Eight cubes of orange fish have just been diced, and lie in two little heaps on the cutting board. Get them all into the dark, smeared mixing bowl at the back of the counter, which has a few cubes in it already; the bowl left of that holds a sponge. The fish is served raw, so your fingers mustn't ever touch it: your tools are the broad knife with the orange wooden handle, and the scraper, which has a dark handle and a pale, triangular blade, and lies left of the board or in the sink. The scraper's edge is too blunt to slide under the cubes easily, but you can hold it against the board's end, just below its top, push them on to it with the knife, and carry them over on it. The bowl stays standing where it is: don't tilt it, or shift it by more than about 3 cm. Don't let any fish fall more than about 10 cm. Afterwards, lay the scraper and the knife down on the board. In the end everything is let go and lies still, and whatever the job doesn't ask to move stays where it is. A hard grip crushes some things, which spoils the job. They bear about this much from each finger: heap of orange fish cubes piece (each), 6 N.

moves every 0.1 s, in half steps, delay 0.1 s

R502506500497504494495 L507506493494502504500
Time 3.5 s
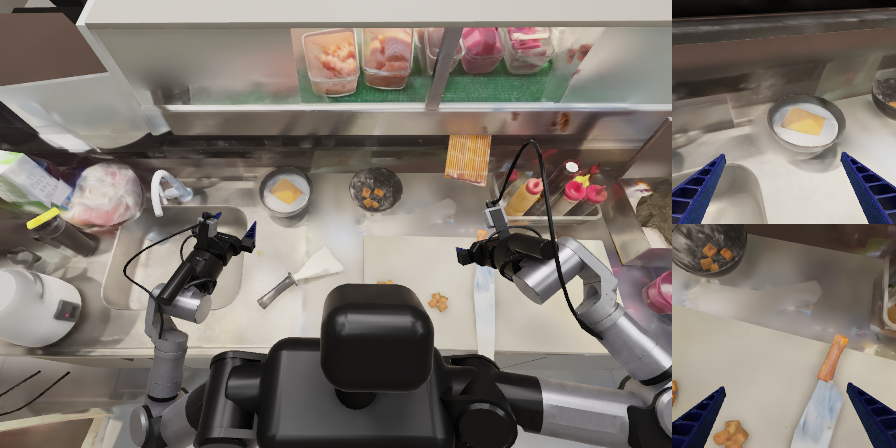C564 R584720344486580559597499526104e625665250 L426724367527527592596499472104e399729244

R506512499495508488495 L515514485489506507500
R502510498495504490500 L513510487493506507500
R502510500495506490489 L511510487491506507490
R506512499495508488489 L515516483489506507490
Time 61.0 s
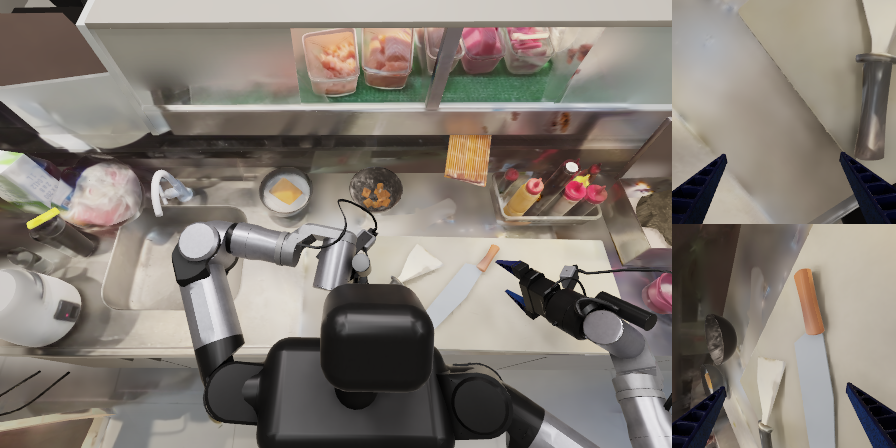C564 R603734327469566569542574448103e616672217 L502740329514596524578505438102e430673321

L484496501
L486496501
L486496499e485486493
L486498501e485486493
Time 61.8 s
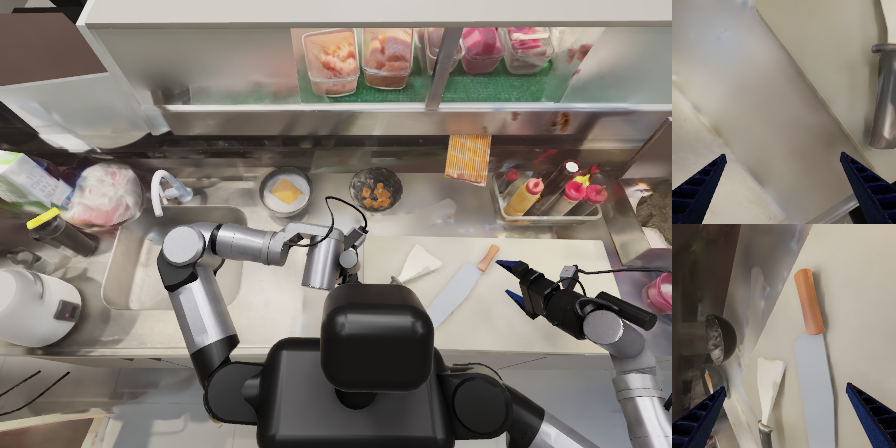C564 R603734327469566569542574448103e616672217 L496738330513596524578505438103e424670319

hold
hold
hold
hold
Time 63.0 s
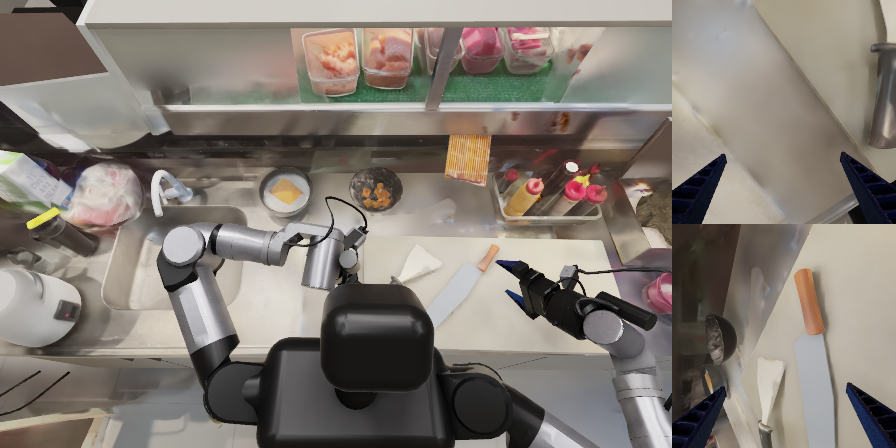C564 R603734327469566569542574448103e616672217 L496738330514596524578504438103e424670319

done
